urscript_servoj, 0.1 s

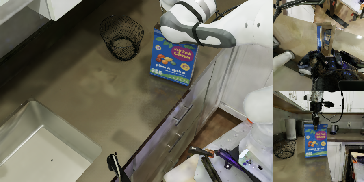R joints -23 -28 37 -140 2 124 -22, 443 75 228, 14 -24 -96, -53 80 -28, 48. Camera -263 732 1202, 48 -33 -81, -56 -83 0
servoj([-0.4075, -0.4929, 0.6419, -2.4451, 0.0403, 2.1570, -0.3915])
rq_move(118)

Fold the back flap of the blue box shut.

servoj([-0.3783, -0.5001, 0.6153, -2.4757, 0.0867, 2.1649, -0.4161])
rq_move(131)
